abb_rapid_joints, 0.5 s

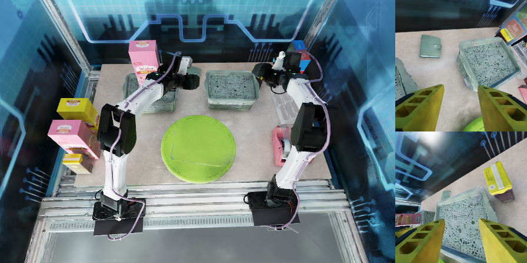R joints -10 108 84 -17 -31 27, 520 -302 185, 72 41 -56, -7 -76 -65, 50. L joints -27 120 103 -23 14 -15, 498 -2 176, 54 -55 -64, -45 -83 33, 51. Camera -173 33 931, 48 -5 -87, -7 -100 2
T_ROB_R: MoveAbsJ [-9.6,107.5,83.7,-17.0,-31.3,26.9], vmax, fine, tool0;
T_ROB_R: g_MoveTo 49.7;
T_ROB_L: MoveAbsJ [-27.5,120.3,102.7,-22.9,13.5,-14.9], vmax, fine, tool0;
T_ROB_L: g_MoveTo 50.7;

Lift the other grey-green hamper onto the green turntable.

T_ROB_R: MoveAbsJ [-15.9,113.9,77.0,-10.0,-39.8,20.8], vmax, fine, tool0;
T_ROB_R: g_MoveTo 49.4;
T_ROB_L: MoveAbsJ [-30.6,137.0,113.6,-10.6,10.3,-49.9], vmax, fine, tool0;
T_ROB_L: g_MoveTo 49.4;
